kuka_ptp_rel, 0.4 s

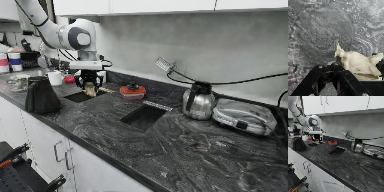R joints 4 6 7 -133 -1 139 -31, 509 102 71, 0 0 -100, -66 75 0, 56. Camera 46 -507 348, 80 48 -36, 53 -84 7

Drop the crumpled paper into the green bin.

PTP_REL {A1 3.18, A2 5.81, A3 1.47, A4 7.29, A5 -1.61, A6 -1.28, A7 5.95}
GRIP(15.7)
